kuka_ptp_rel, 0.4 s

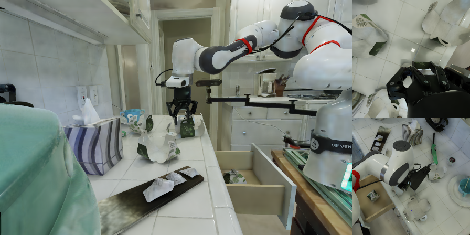R joints -102 56 89 -129 -72 111 -89, 490 -206 264, 5 -13 -99, -92 -40 1, 54. Camera 428 550 450, 11 -97 -21, -99 -11 -2

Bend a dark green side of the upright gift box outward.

PTP_REL {A1 3.35, A2 5.05, A3 -2.18, A4 8.76, A5 7.60, A6 -6.11, A7 -7.14}
GRIP(37.8)
